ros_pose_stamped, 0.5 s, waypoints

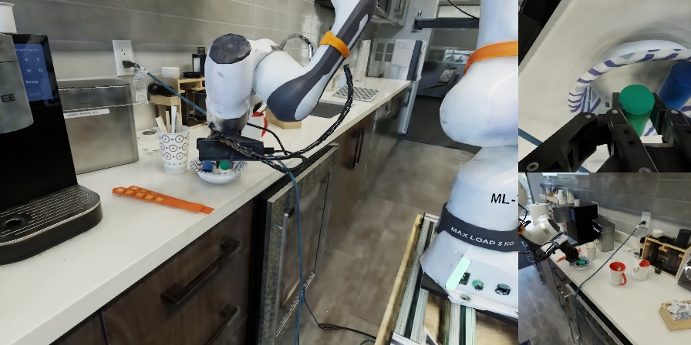R 554 62 40, 37 -42 -83, 75 66 0, 30. Camera 87 641 336, 48 -78 -40, -84 -54 5
pose: {position: {x: 0.5536, y: 0.0620, z: 0.0404}, orientation: {x: 0.396, y: 0.871, z: -0.118, w: 0.266}}
gripper: {position: 0.0295}

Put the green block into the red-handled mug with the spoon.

pose: {position: {x: 0.5505, y: 0.0600, z: 0.0840}, orientation: {x: 0.399, y: 0.869, z: -0.123, w: 0.267}}
gripper: {position: 0.0006}
